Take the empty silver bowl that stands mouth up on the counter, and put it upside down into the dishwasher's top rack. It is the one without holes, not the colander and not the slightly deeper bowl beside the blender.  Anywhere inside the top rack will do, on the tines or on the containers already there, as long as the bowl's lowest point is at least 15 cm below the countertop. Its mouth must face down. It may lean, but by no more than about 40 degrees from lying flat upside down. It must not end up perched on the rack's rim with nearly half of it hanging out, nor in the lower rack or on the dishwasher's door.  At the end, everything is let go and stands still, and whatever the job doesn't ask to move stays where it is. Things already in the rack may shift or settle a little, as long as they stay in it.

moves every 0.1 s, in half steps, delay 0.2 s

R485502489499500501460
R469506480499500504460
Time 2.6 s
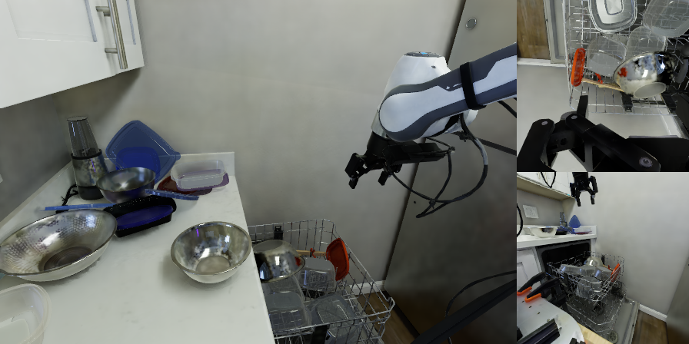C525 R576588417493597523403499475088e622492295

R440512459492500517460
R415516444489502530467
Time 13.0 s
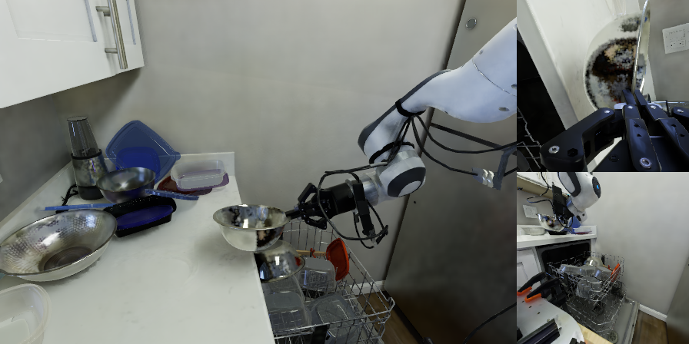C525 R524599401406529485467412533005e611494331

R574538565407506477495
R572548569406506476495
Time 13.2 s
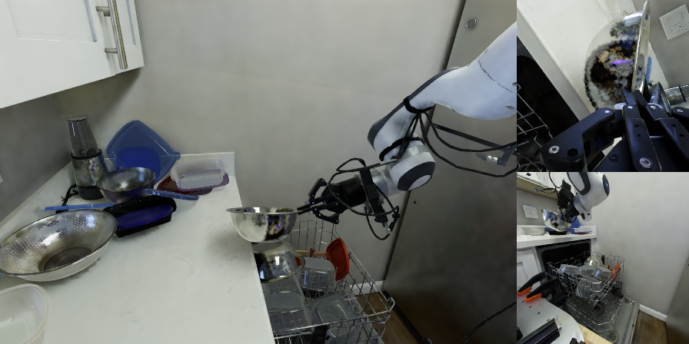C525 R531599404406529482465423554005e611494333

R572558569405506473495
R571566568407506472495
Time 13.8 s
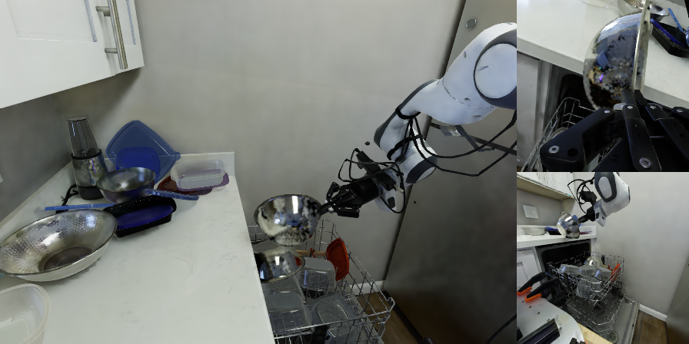C525 R548609418410533470463483591005e603504351

R562588557409506463495
R560590555409508463496
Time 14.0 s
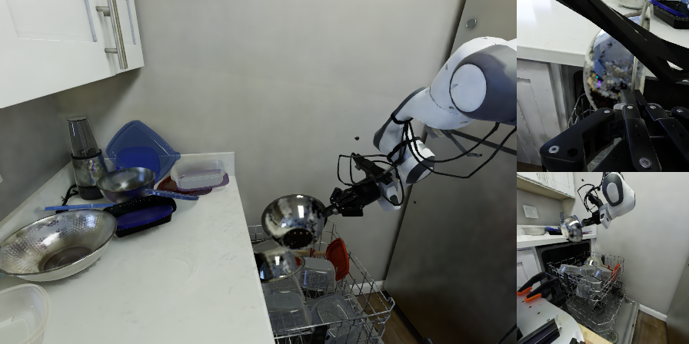C525 R553614422412534466467507594005e601509358

R556594551409508460496
R554596547409508460496
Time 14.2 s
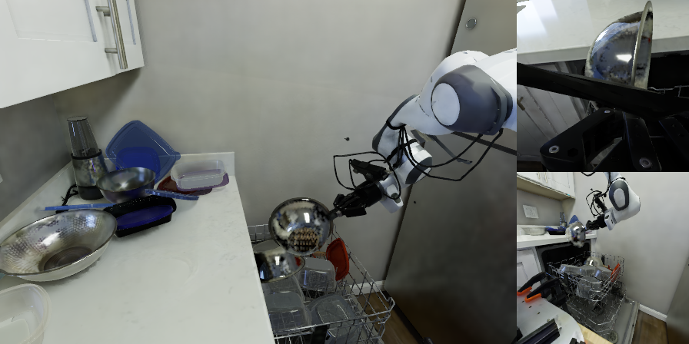C525 R558620426414535462472530591005e599516365

R551598544410508459496
R549600542413508459496
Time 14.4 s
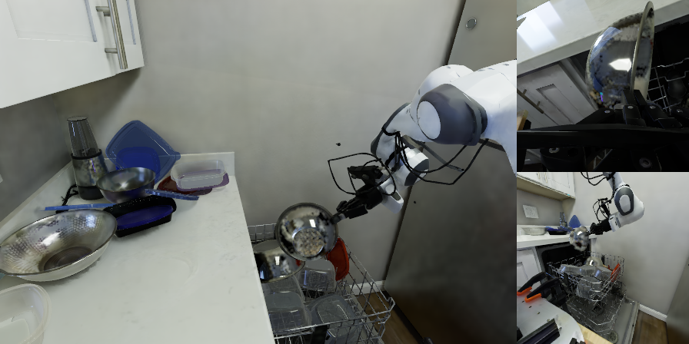C525 R562626429417536458481552583005e599523371

R544602538416508458496
R540600534419508458496
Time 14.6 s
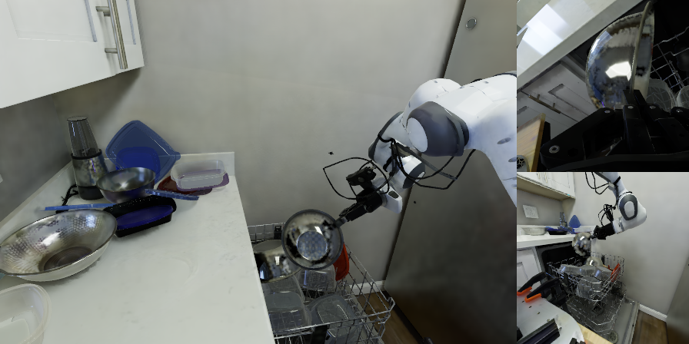C525 R566633432419537454492570571005e599530376

R537598528423508459496
R532596524427508461496
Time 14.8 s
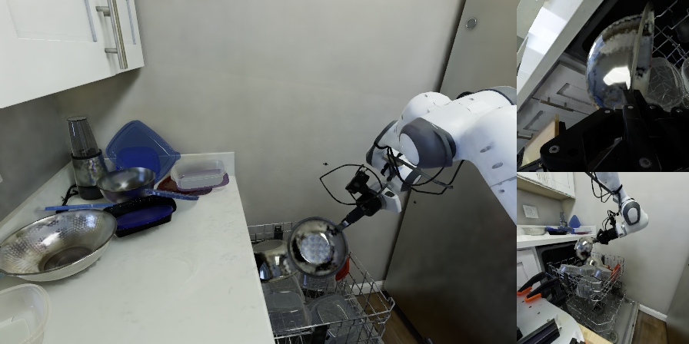C525 R569640435422538451504582557005e600538381

R528598520433508463496
R525600517436510466496
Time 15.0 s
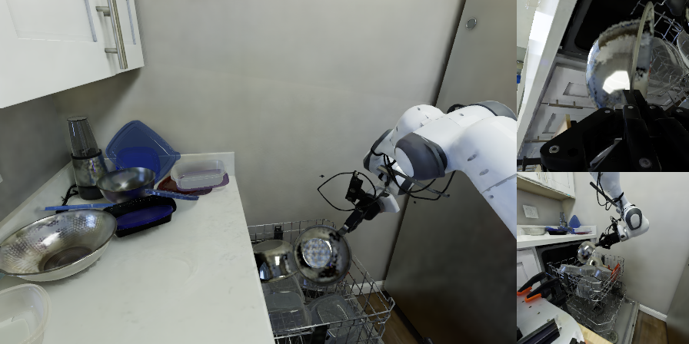C525 R572647437424538447517590541005e601546384

R520604513446506473496
R519606509455504481496
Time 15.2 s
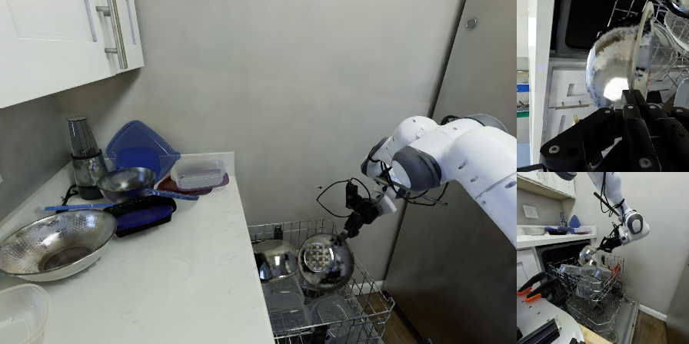C525 R573653439426539445529592527005e603554387

R513604504469502493496
R510600498479498500496
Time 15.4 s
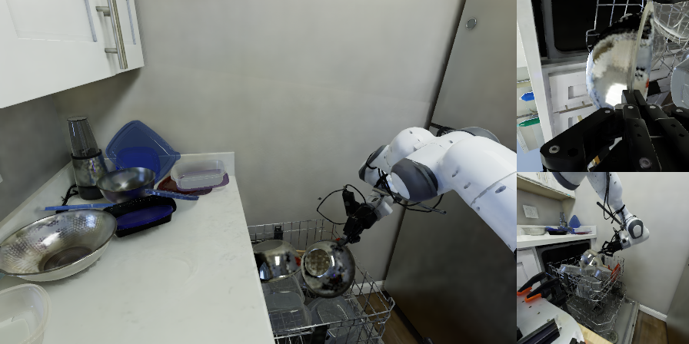C525 R575661440428539443537591516005e605561389

R505590494486498506496
R501582493490498507496
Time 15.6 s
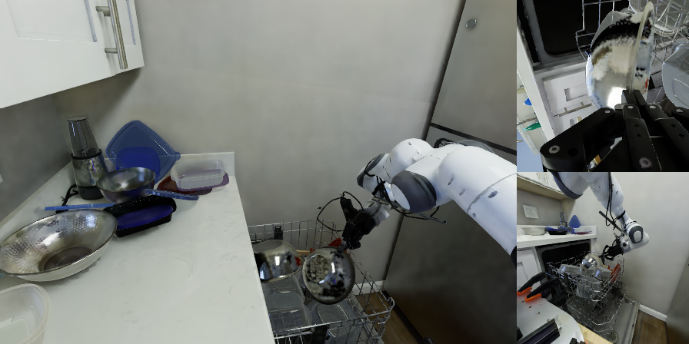C525 R576668441429539442541591511005e607569390

R498572493492498509496
R497568492495498509496
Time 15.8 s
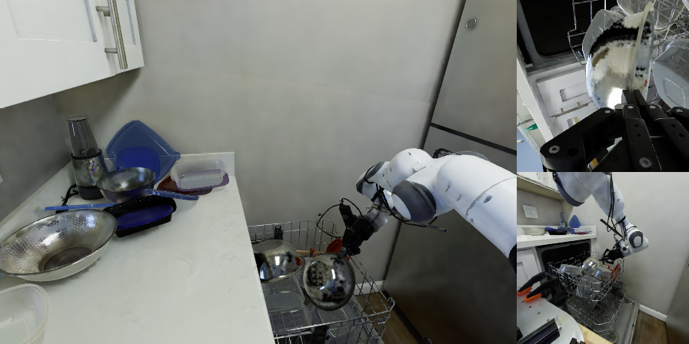C525 R576674440429538440541591509005e609575390

R498564490498498509496
R500560489498500509496
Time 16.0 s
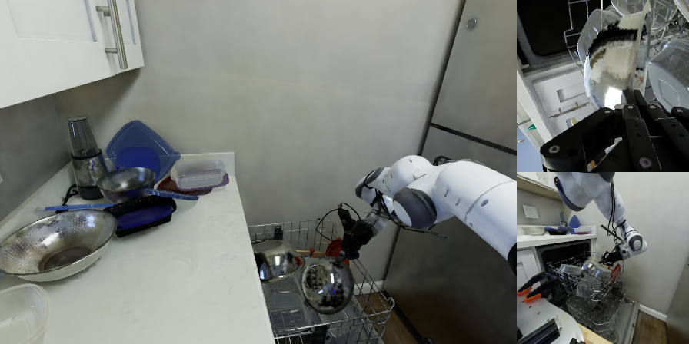C525 R575678440429537440541591508005e610579390

R501552490499500507496
R502546491499502507496
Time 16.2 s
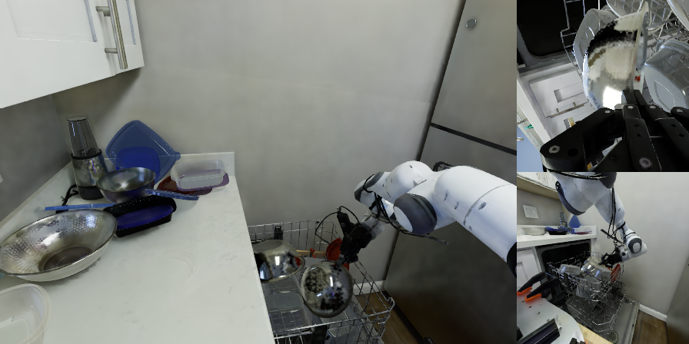C525 R575681439430536439540591508005e611582390

R504536496499502507496
R504528498499502507496
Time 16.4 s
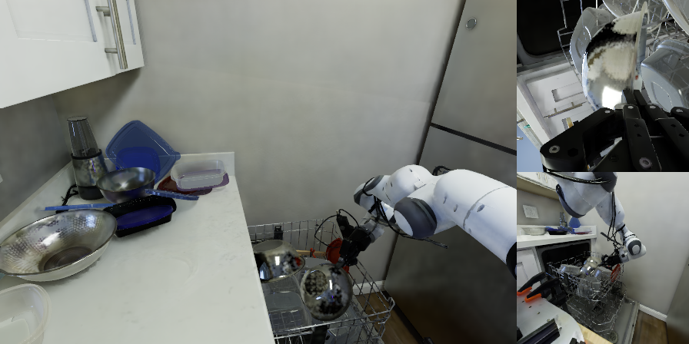C525 R575684438430536439540591508005e612584390

R503522500500502506496
R503520500500502506496
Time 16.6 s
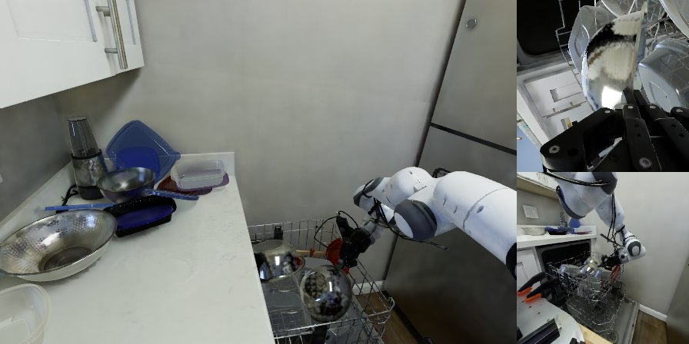C525 R575684438430536439540591508005e612586390

R504520498500502506496
R504520498500502506496
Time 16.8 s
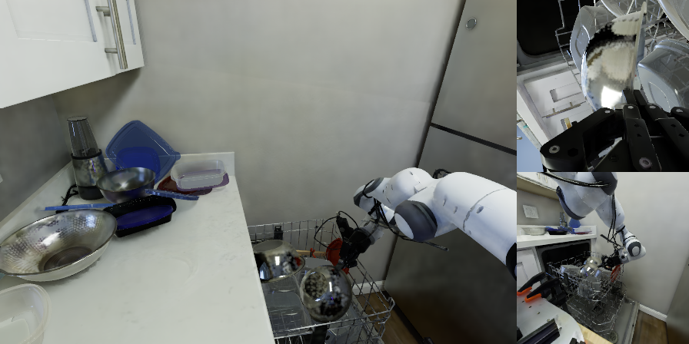C525 R575685438430536439540592508004e612586390

R503520497
R500516497
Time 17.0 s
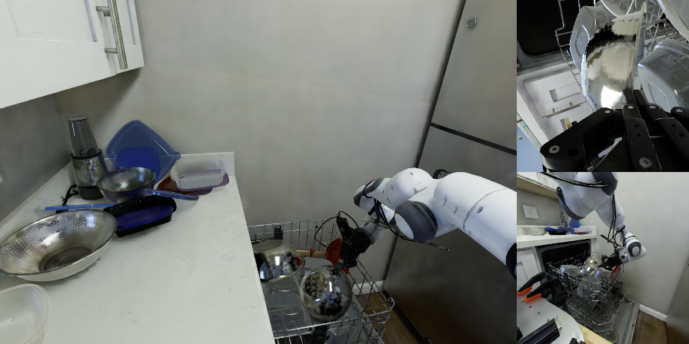C525 R575685438429535439539592508004e613587390

R497512497
R496508496
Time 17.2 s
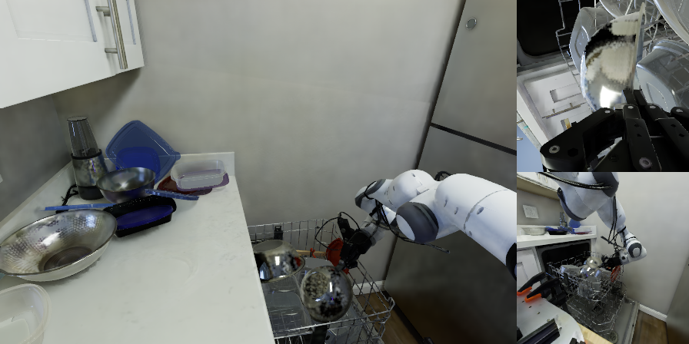C525 R576686438428534440538592507005e614588389

R493504496
R493502496
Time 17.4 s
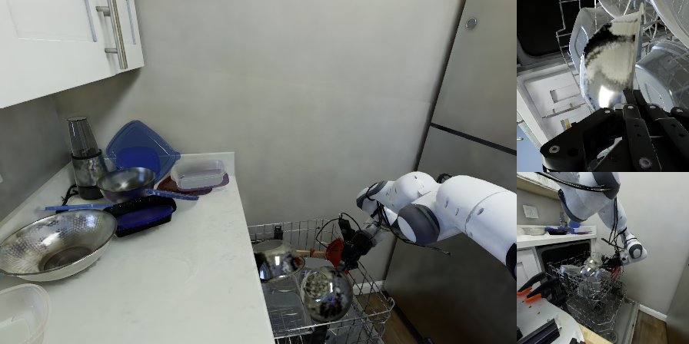C525 R576687438428534440537593507005e615589389

R494500497
hold
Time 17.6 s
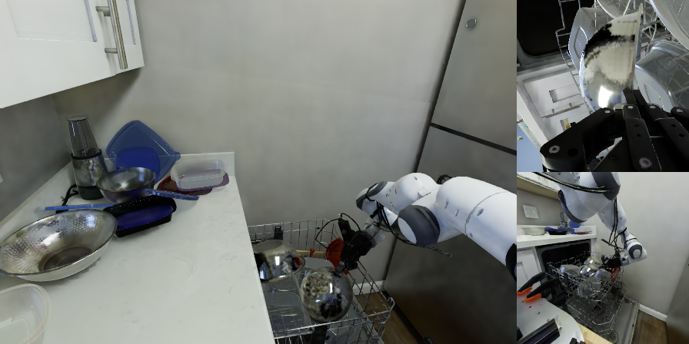C525 R576687438428534439537593508005e615590389

hold
hold
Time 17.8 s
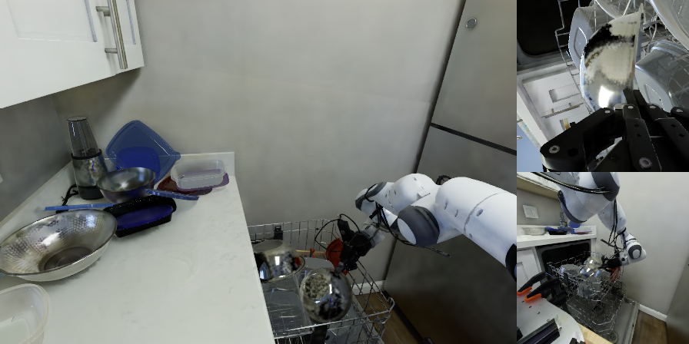C525 R575687438428534439537593508004e615590389

hold
R500498500499500499516
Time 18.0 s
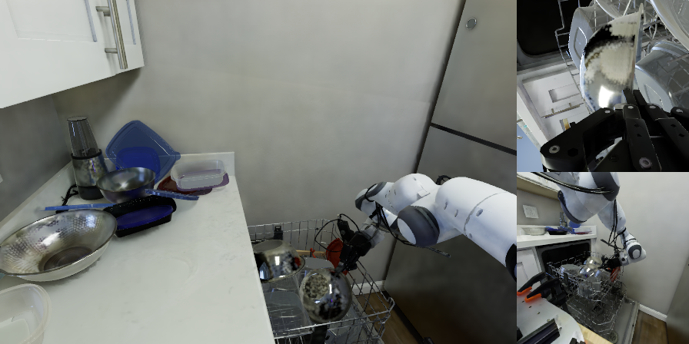C525 R575687438428534439537593508004e615590389

R500498500499500499516
R500498500499500499515
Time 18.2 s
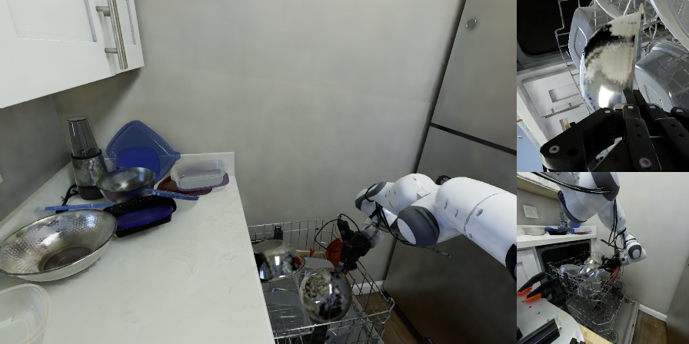C525 R575687438428534439537593508005e615590389

R501494499497500500507
R503494500
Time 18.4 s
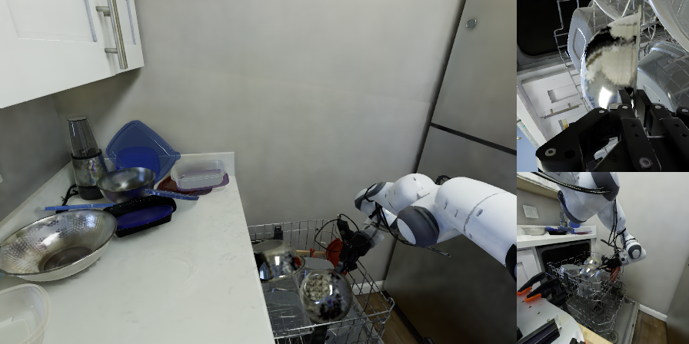C525 R575688438429535439538592508021e614590389

R503494500
R503494500
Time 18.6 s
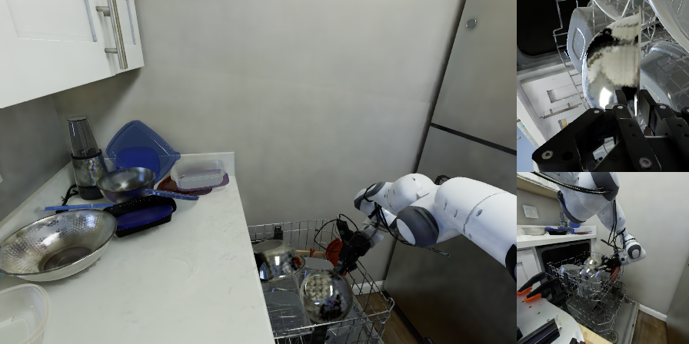C525 R575688438429535439538592508020e614590389

R503494500
R503494500
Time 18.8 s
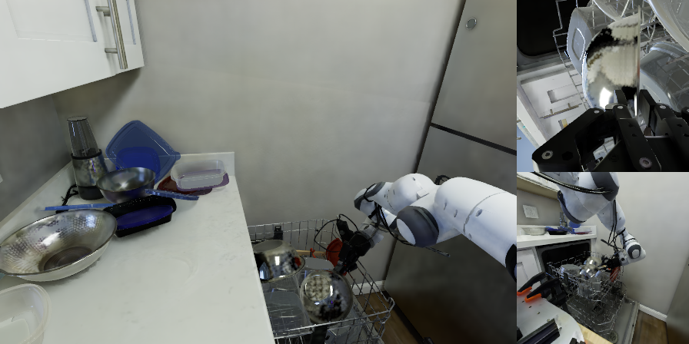C525 R575688438429535439538592508020e614590389

R503494500
R503494500
